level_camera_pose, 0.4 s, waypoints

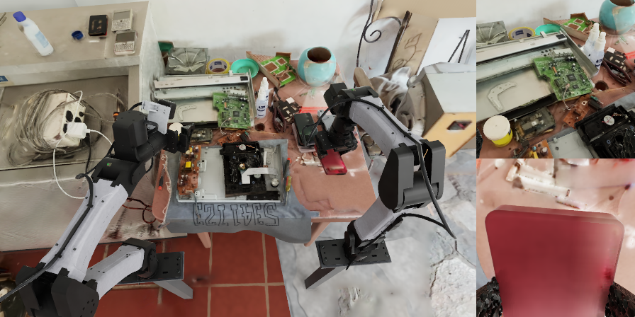R 274 767 487, -1 100 -1, 98 1 20, 65. L -184 615 498, 37 39 84, 92 -1 -40, 93. Camera 895, -2 85 53, 100 2 0
R568692372499600499598501520065 L454654375537539584592499460093

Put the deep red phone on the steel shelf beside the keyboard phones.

R552690374499600500587501452052 L482665357559535573578500437094
